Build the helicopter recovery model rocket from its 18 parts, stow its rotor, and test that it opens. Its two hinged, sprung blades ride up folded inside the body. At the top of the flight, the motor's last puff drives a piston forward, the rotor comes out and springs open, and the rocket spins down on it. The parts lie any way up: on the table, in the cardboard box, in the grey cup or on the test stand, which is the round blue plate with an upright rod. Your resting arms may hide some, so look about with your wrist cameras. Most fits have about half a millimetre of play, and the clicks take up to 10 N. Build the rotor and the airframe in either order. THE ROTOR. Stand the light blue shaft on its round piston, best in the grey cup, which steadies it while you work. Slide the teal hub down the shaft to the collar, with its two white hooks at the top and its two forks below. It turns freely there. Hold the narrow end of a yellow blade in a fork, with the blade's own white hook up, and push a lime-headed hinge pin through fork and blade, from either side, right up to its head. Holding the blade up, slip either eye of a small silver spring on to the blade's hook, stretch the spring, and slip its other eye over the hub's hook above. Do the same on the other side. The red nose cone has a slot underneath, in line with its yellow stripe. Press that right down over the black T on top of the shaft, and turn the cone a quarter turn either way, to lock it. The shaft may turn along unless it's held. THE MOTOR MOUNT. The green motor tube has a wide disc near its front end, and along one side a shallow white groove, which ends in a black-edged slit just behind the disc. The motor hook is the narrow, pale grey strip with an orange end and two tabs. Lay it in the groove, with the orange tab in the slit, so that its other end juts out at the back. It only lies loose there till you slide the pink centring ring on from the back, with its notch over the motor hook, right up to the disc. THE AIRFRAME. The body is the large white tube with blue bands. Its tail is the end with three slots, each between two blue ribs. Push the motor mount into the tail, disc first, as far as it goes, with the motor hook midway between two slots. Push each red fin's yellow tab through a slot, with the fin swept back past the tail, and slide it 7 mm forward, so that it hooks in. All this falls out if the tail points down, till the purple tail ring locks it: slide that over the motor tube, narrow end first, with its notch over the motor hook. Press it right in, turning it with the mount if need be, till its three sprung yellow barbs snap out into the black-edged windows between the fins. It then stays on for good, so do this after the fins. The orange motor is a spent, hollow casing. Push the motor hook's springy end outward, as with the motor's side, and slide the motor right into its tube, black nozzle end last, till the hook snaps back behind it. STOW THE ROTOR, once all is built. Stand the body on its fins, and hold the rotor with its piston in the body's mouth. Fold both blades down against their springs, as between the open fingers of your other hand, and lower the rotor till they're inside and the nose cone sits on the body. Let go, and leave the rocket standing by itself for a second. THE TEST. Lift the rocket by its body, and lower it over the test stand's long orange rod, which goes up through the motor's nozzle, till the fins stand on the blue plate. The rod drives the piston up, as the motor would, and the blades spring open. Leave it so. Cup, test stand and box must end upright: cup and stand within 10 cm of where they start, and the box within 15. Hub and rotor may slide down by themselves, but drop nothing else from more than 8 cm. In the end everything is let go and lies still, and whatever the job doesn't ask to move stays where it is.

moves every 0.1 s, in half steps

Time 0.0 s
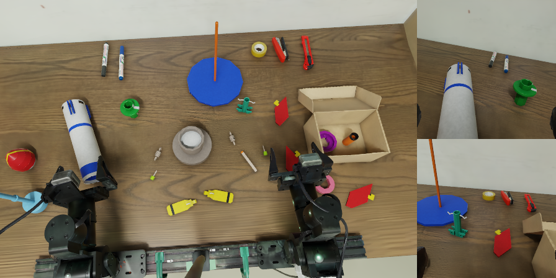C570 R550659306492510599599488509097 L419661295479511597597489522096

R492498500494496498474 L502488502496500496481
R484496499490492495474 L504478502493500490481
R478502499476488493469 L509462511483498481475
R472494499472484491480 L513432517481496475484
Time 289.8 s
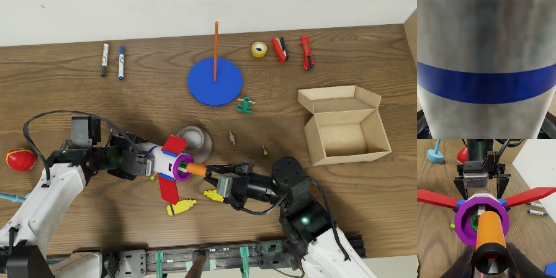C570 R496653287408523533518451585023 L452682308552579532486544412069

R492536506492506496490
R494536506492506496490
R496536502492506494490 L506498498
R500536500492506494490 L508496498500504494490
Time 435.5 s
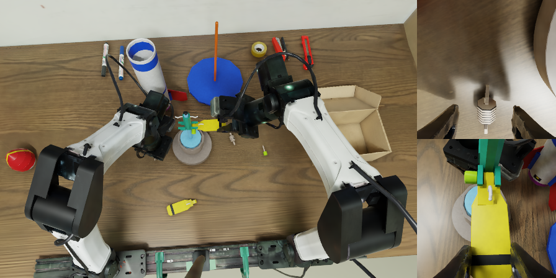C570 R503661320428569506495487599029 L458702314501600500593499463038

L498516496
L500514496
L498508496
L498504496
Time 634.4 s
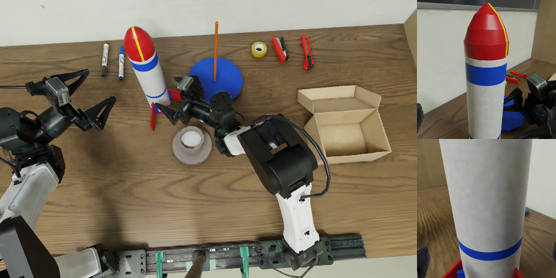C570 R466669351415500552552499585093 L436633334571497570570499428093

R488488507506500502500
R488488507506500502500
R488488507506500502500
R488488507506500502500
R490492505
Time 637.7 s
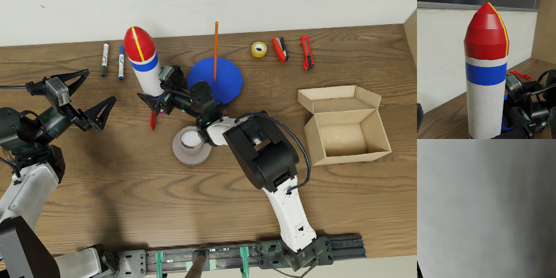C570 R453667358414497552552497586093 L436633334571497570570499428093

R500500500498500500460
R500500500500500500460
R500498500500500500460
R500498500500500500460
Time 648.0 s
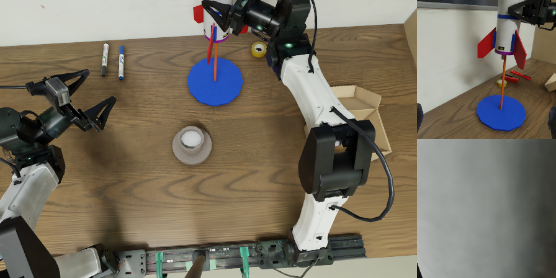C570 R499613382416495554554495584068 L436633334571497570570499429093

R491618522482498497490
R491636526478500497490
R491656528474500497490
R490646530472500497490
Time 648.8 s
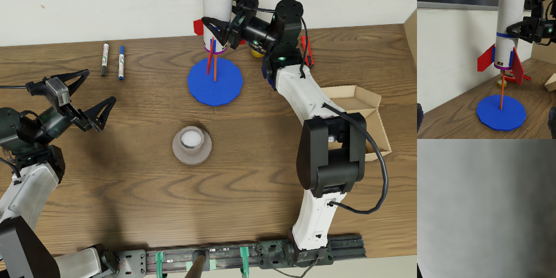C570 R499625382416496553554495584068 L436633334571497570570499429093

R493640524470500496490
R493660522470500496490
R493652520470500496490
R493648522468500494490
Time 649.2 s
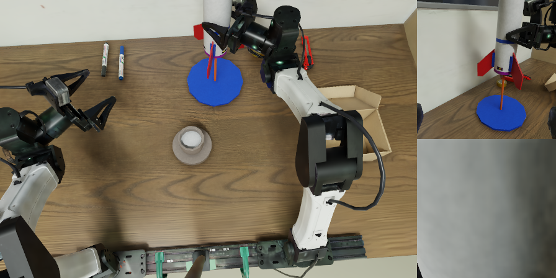C570 R499629382415496553553496584068 L436633334571497570570499429093

R493666522466500494490
R493656518468500496490
R493648518468500496490
R493638516470500496490
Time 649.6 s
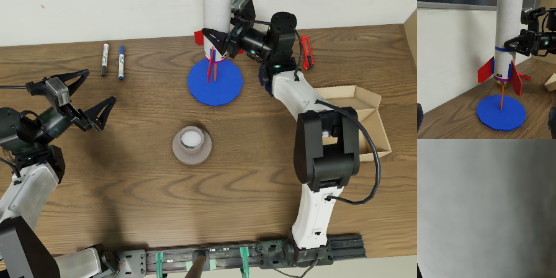C570 R499635383416498554554498584068 L436633334571497570570499429093

R493644512472500497490
R493660510472500497490
R493658512470500496490
R493650514468500496490
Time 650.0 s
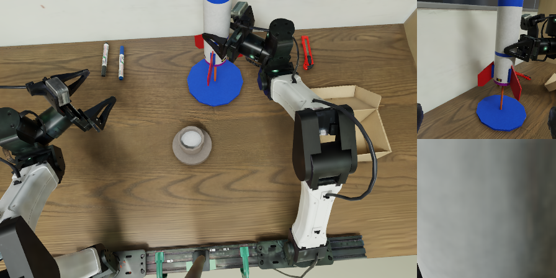C570 R499640383416497554554497584068 L436633334571497570570499429093

R493652510470500496490
R494660506472500497490
R494654506472500497490
R494646508470500494490
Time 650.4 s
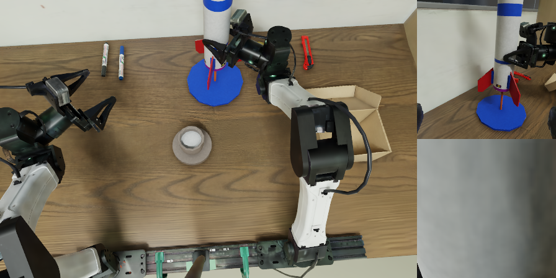C570 R499645383416497554554497584068 L436633334571497570570499429093

R494650506470500496490
R494660502472500497490
R494658502470500496490
R496648504470500494490
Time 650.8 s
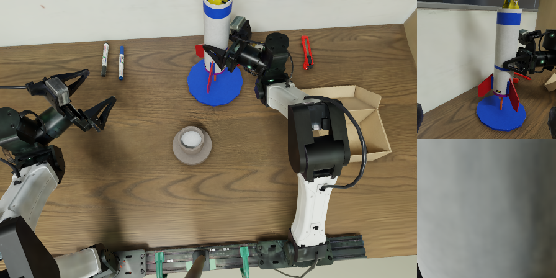C570 R499651383416498554554497584068 L436633334571497570570499429093

R496646502470500496490
R494652498472498497490
R496648498472498497490
R496654498470500496490
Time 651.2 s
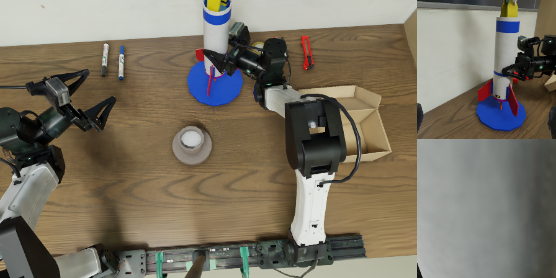C570 R499656383416498554554498584068 L436633334571497570570499429093

R496650496472500497490
R496638494474500497490
R496632494474498497490
R496620494476498497490
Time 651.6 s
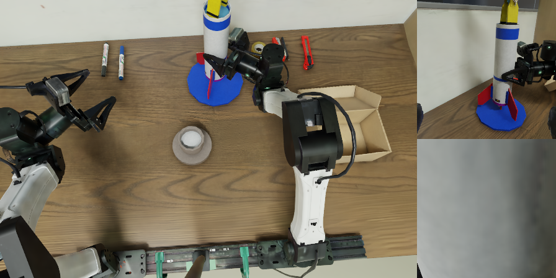C570 R499660383416497554554497584068 L436633334571497570570499429093

R496610494478498499490
R496608494478498499490
R496608496476498497490
R496608496476500497490
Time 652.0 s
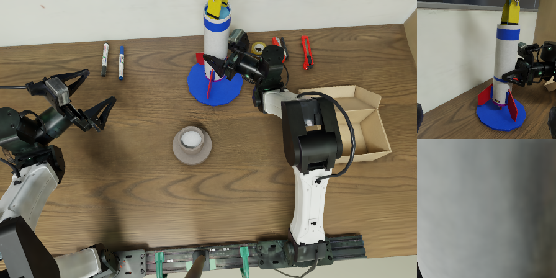C570 R499660382416496554554497584068 L436633334571497570570499429093

R496606496476500497490
R496608496476500497490
R496608496476500497490
R496596498478500497490
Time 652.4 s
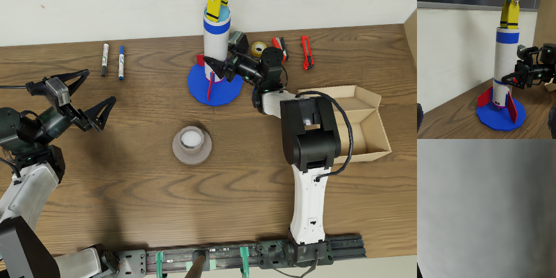C570 R499664383416497554554497584068 L436633334571497570570499429093

R496574498482498497490
R494540496488498499490
R494526498492498500490
R496510498496498500490
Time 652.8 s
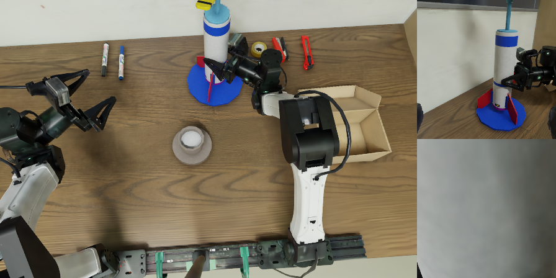C570 R499665383416498555555498584068 L436633334571497570570499429093

R496494500500498502490
R496494500
R496496500
R496496500
R496496500
R496496500
R496496500
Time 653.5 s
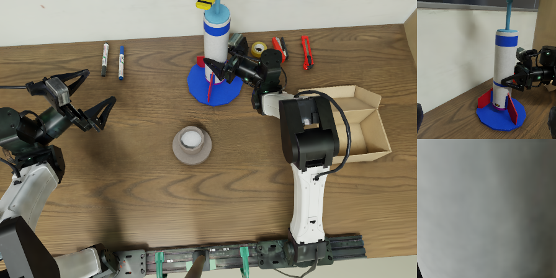C570 R499665383416498555555498584068 L436633334571497570570499429093

R496496500
R496496500
R496496500
R496498500
R496496500
R498496500
R498496500
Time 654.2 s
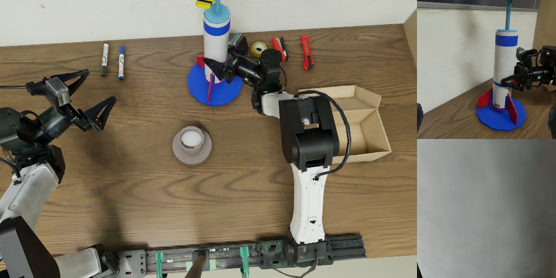C570 R499665383416498555555498584068 L436633334571497570570499429093

hold
hold
hold
hold
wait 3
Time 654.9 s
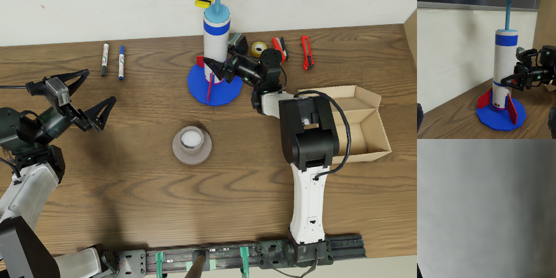C570 R499665383416498555555498584068 L436633334571497570570499429093

R500500500500500500528
R500500500500500500528
R500502500500500498523
R500524494492500498500
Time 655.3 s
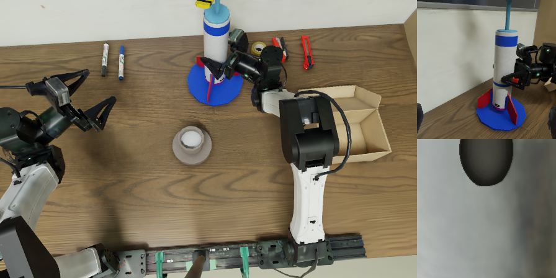C570 R499661384416495555555495584094 L436633334571497570570499429093

R500526492492500498500
R500524492494500498500
R516514495494502498500
R532504500496504500500
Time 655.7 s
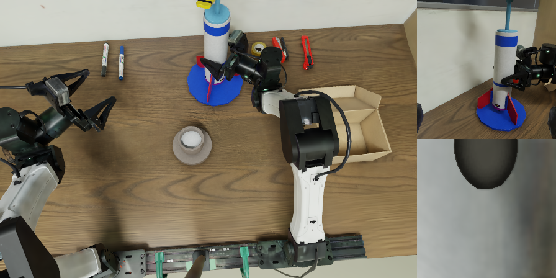C570 R499663384416496555555497584094 L436633334571497570570499429093

R547482490502504500500
R555462477508502500500
R568468471508502500500
R566474471506502500500
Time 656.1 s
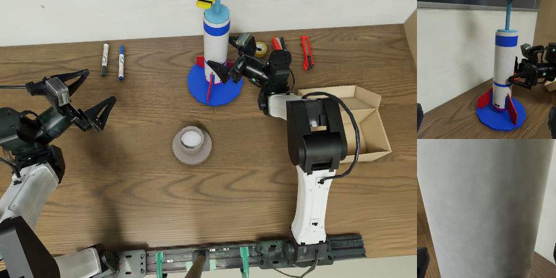C570 R505661381417496556556496583094 L436633334571497570570499429093

R555494473
R545502474
R537500480
R529496481500498500500
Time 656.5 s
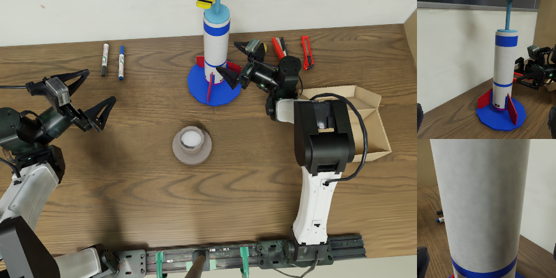C570 R511664377417497556556497583094 L436633334571497570570499429093

R521494485
R517496485500498500500
R515498487
R515500487500498500500
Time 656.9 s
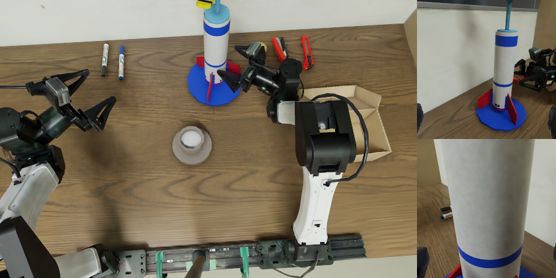C570 R511665375416498554554499584094 L436633334571497570570499429093

R517498489
R516496491
R516494495
R516492497
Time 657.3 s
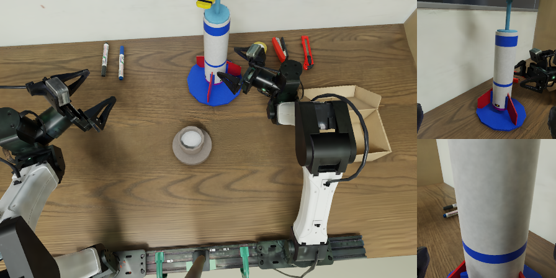C570 R511666374415498553553499585094 L436633334571497570570499429093

R516492497
R518492497
R516492497
R514490499
R508490498
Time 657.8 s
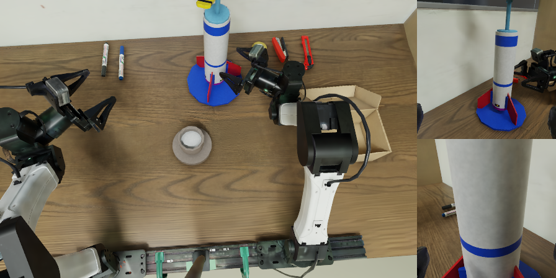C570 R513666374416498554554498584094 L436633334571497570570499429093

R502492498
hold
hold
hold
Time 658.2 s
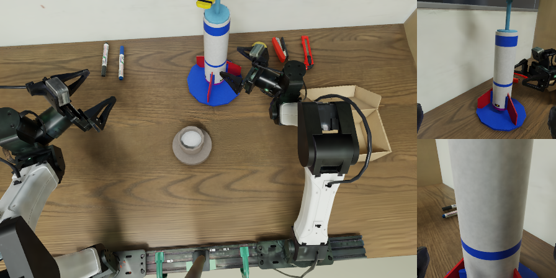C570 R513665374416497554554498584094 L436633334571497570570499429093

hold
hold
hold
hold
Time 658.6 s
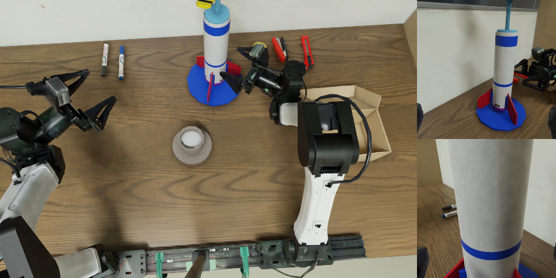C570 R513665374416497554554498584094 L436633334571497570570499429093

hold
hold
hold
hold
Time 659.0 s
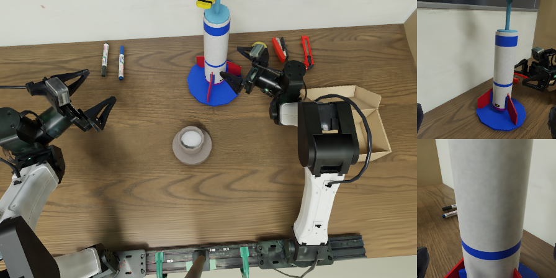C570 R513665374416497554554498584095 L436633334571497570570499429093

hold
hold
hold
hold
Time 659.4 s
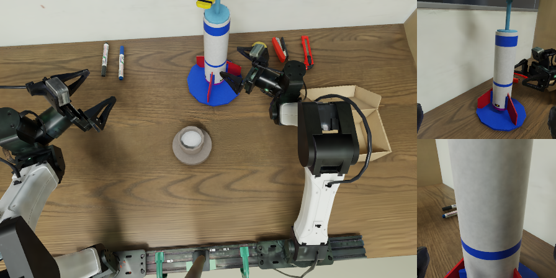C570 R513665374416497554554498584095 L436633334571497570570499429093

done
